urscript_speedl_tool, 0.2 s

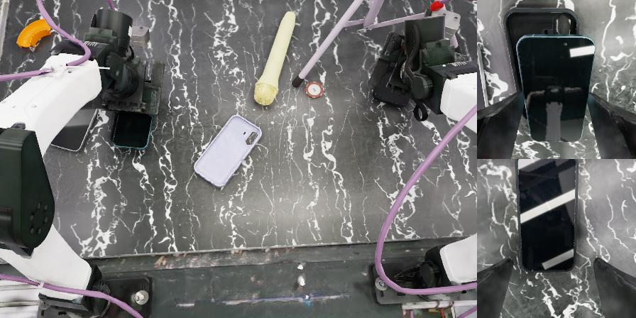R 326 742 409, 25 76 60, 93 -1 -37, 89. L -217 753 362, 3 95 32, 99 0 -11, 71. Camera 798, -1 95 32, 100 1 0

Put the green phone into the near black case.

speedl(in_tool([0.000, 0.001, 0.001, -0.01, 0.00, -0.01]), a=5) # right
rq_move(0) # right
speedl(in_tool([0.000, 0.000, 0.000, 0.00, 0.00, 0.00]), a=5) # left
rq_move(168) # left
